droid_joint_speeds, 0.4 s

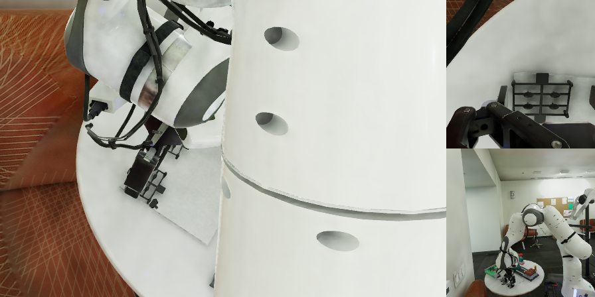R joints 16 35 -28 -132 40 158 83, 472 -148 12, -1 -1 -100, 78 -63 0, 88. Camera 0 197 702, 52 -50 -69, -30 -86 40

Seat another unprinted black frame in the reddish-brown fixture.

[0.02, 0.00, -0.02, 0.00, 0.02, -0.01, -0.01, 0.00]
